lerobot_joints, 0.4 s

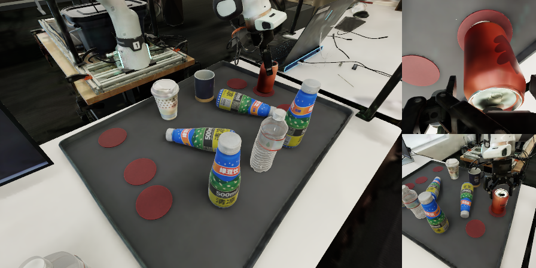R joints 20 23 11 -129 9 174 -22, 546 322 103, 28 26 -93, -68 74 0, 88. Camera 943 -350 477, -55 44 -71, 64 77 -1
{"j1.pos": 19.7, "j2.pos": 23.1, "j3.pos": 10.7, "j4.pos": -129.0, "j5.pos": 8.5, "j6.pos": 174.5, "j7.pos": -21.5, "grip.pos": 100}

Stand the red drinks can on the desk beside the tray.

{"j1.pos": 20.0, "j2.pos": 23.0, "j3.pos": 10.4, "j4.pos": -129.1, "j5.pos": 8.2, "j6.pos": 174.4, "j7.pos": -20.5, "grip.pos": 96}
